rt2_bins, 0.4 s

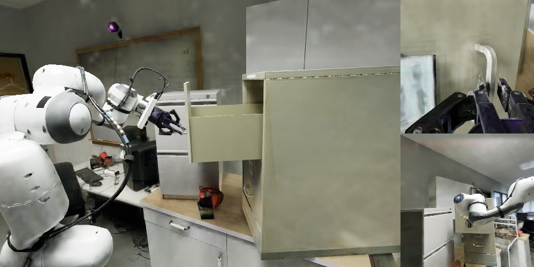R 561 31 536, 44 -70 -56, -32 46 -83, 21. Camera -177 -554 752, 81 53 -24, 54 -84 -5

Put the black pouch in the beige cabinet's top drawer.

0 128 128 128 128 129 127 133
